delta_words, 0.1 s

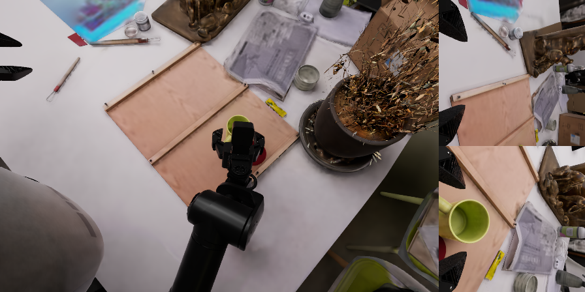R 59 681 293, 8 59 80, 100 0 -10, 92. L -527 544 453, 68 60 42, 51 2 -86, 92. Camera 797, 0 94 33, 100 0 0

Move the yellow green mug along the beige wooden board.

R right 3 down 7 away 11 tipaway 0
